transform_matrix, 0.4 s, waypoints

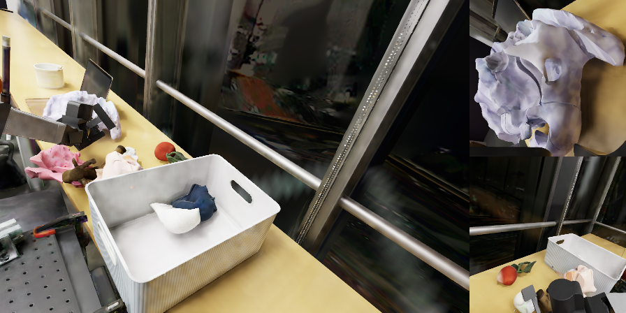R 394 553 66, 23 91 -33, 47 -41 -78, 67. Camera 281 -387 560, 62 62 -49, 77 -60 22
matrix: 0.849 0.475 0.233 0.394 -0.024 -0.406 0.914 0.553 0.528 -0.781 -0.333 0.066; gripper: 0.067

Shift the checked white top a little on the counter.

matrix: 0.859 0.451 0.243 0.397 -0.026 -0.435 0.900 0.566 0.512 -0.779 -0.362 0.054
